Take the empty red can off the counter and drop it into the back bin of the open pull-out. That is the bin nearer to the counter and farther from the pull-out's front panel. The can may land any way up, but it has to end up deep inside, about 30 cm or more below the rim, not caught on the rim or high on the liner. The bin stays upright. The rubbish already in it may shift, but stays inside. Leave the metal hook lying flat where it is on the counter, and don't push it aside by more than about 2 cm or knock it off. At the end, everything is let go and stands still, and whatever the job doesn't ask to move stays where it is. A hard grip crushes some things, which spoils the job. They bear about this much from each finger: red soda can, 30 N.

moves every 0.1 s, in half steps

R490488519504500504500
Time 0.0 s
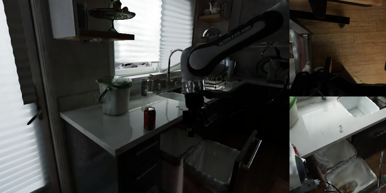C516 R551579394509596472428487432085e629469340

R477474538511500507500
R463462559517500513500
R455454578523500516500
R462456576523500516500
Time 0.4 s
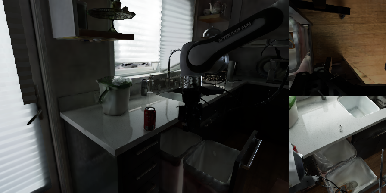C516 R546575400503598479428487431085e629469340

R463458581526500518500
R461460584528498518500
R463464581528498518500
R461464584530496520500
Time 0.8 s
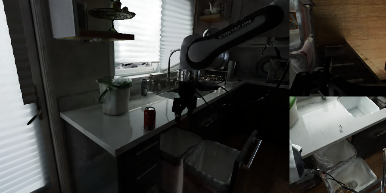C516 R539570411494599491429489431085e629469340

R457466588534496521500
R464470577530496520500
R465472579530496520500
R461476582532496519500
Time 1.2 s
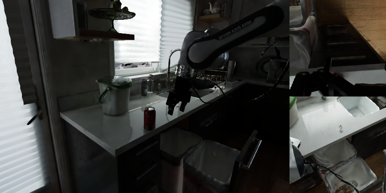C516 R532566422482598506430492429085e629469341

R466484575530496518500
R463490577530498518500
R459494580530498518500
R459494580530496518500
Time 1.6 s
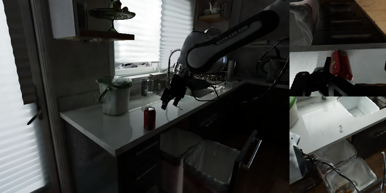C516 R525563432472594519430494428085e627469343

R455498582529496516500
R453500580527496516500
R454502576525496514500
R456504568519498510500
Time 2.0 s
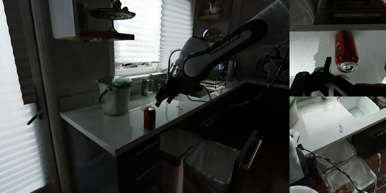C516 R518563442464588530431497428085e623470347

R461504562517496507500
R463502555512498503500
R466500549510498503500
R473498538508498501500
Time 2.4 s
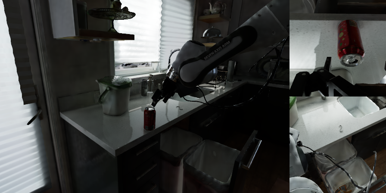C516 R514564448462586534432499427085e619470351

R477498532
R478498528
R480498528
R478498528
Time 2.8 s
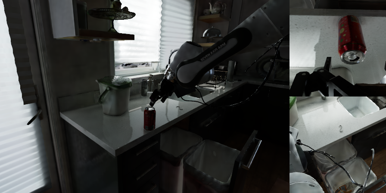C516 R512565450462585535432500427085e617471354

R478500530
R482500526
R486498521
R490498519
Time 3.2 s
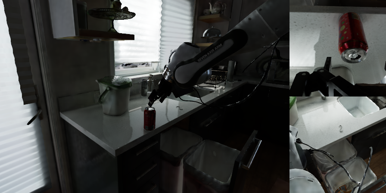C516 R510565452462585535432500426085e615472356

R491496515
R493494515
R493494513
R495496510
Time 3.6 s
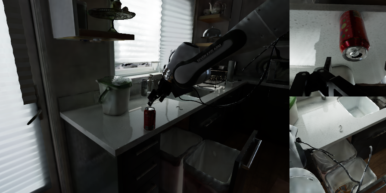C516 R510565453462585536432500426085e615472356

R497498506
R496500502
hold
hold
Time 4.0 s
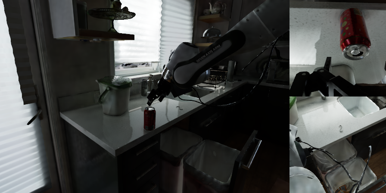C516 R509565454461585536432501427085e614472357

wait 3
R502520498
R500542496
R489566507
R479586516
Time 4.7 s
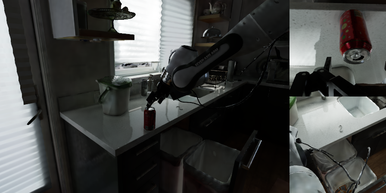C516 R508569454461585537432501427085e612473359

R479576516
R476572522
R474560526
R478540524
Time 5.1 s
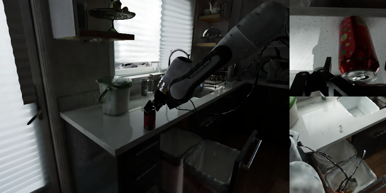C516 R505580456461585536432500427085e607476365

R486524519
R493510513
R499500508
R501496506
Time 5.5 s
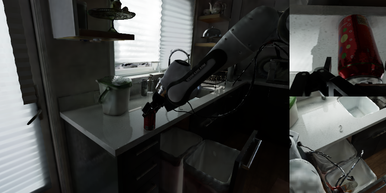C516 R503583458461585536432500427085e605478368

R502496504
R504498504
R504500502500500500481
R504500502500500500481
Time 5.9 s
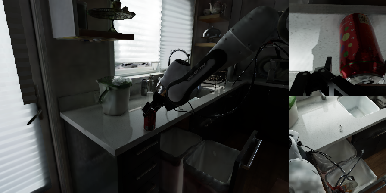C516 R504582459461585536432500427079e605478368

R502500498500500500483
R500500498500500500492
hold
hold
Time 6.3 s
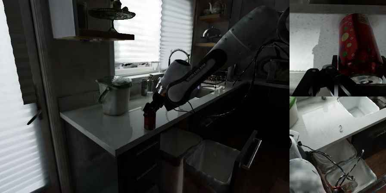C516 R504582459461585536432500427066e605478368

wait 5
R502488498
R502474498
R509452491
R517432485
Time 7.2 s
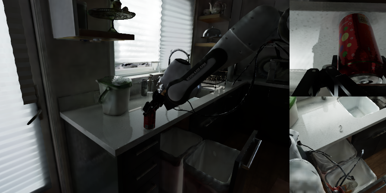C516 R503580459461584537432500427066e605477367

R519442482
R519458482
R515478483
R513494483
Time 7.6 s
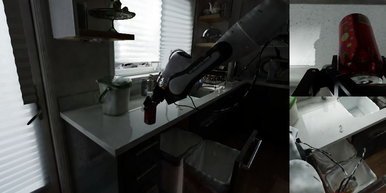C516 R504574459460584538431500427066e608476364

R513502483
R513502485
R509498485
R507494489
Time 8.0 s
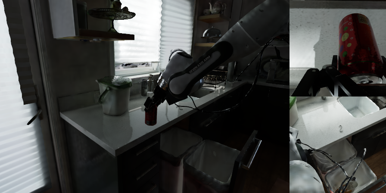C516 R505574457461585537431500427066e608475363

R503494494
R504496498
hold
R502502504
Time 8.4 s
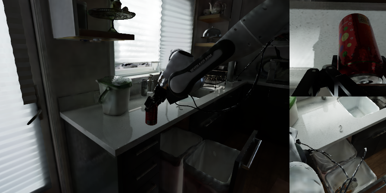C516 R506573456461585536432500427066e609475362

R500502504
R498502504
R496500504
R496500502
R496500502
R496500502
R496500502
R496500504
R496500504
R496500504
R496500504
R496500504
R496500504
R521500516500504500500
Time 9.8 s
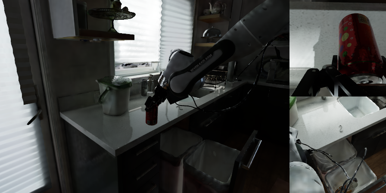C516 R506573457461585536432500427066e610475363

R546498526500508500500
R571498536500514500500
R590496538500516500500
R593496530500514500500
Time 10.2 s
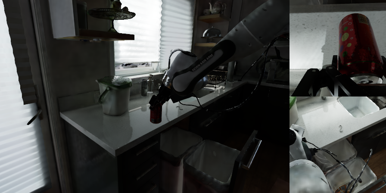C516 R514574463464585538427500431066e611474363

R598494524500514502500
R600494519502516502500
R604494519502516502500
R606498517504516502500
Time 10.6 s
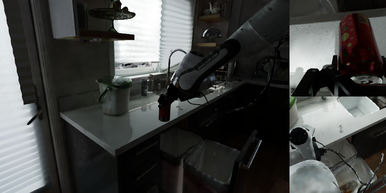C516 R527574469467585541422500437066e614473362

R606502517504518504500
R606504517504518504500
R606508517504518504500
R604512517502518504500
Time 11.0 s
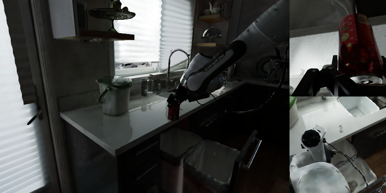C516 R541575475471585545417501444066e618472361

R602514517502518504500
R598522518504516504500
R594528518504516504500
R592532518504516502500
